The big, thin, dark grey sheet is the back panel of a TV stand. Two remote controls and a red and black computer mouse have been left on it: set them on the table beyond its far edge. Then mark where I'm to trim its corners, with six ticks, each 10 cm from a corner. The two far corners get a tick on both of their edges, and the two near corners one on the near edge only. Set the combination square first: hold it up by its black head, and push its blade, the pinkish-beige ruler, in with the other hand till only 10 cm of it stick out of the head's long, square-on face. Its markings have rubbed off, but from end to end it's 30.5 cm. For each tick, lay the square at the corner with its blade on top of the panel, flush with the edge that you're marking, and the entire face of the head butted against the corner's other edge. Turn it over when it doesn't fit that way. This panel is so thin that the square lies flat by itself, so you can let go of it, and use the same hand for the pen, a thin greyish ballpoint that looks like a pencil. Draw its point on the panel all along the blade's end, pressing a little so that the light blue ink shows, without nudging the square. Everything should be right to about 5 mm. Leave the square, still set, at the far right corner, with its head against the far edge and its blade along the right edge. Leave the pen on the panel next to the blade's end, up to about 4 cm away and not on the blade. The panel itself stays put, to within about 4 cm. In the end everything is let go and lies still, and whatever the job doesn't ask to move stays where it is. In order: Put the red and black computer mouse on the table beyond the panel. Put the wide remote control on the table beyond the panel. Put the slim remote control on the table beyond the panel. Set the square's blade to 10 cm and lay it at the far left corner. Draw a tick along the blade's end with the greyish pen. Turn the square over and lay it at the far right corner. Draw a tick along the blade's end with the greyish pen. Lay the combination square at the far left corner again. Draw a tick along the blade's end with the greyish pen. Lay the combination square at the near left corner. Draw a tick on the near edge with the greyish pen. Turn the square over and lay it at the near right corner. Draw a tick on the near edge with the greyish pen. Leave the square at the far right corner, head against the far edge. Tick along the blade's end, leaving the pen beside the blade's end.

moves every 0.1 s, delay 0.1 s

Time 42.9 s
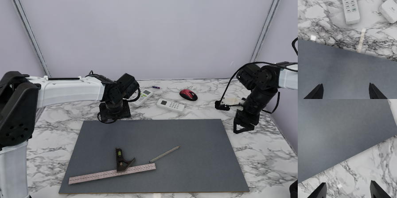C541 R581636366483598508548501588058 L465640384485587548597503525060

L505498455494502496500
L506497455494502496500
L504499453493501497500
L504501446492501497500
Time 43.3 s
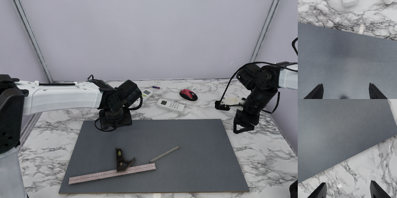C541 R581636366483598508548501588058 L468639372488588546598502522060

L503500454493501497500
L501502457493501497500
L499505463493500498500
L498508463493500498500
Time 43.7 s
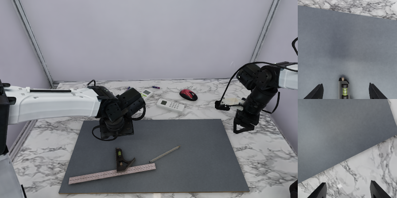C541 R581636366483598508548501588058 L471639362491589544598501519060

L499508465493500498500
L498506469494500498500
L497504474495499498500
L496506478495499499500
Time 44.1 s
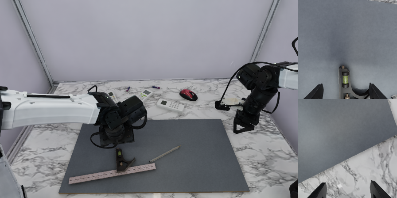C541 R581636366483598508548501588058 L472640355492591542598501518060

L496508481495499499500
L495510483495499499500
L495511484495500499500
L497511485495500498500
